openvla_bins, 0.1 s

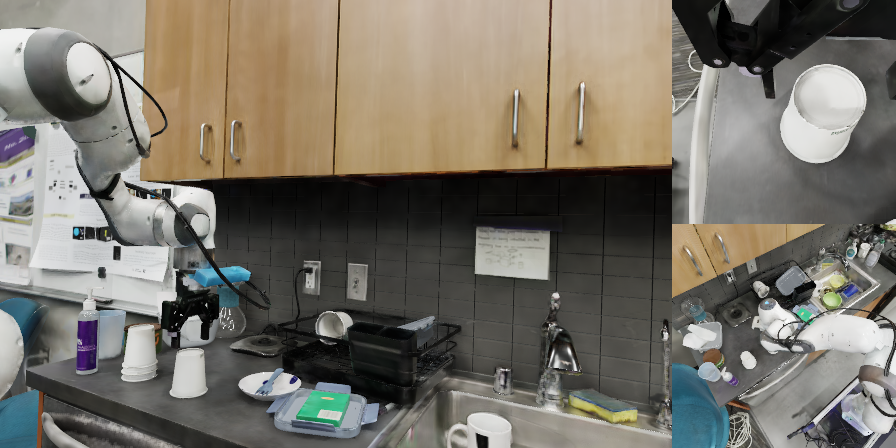R -326 266 945, -4 100 -1, 48 2 88, 80. Camera 381, 3 -100 1

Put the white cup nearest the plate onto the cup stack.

128 132 128 128 128 128 230
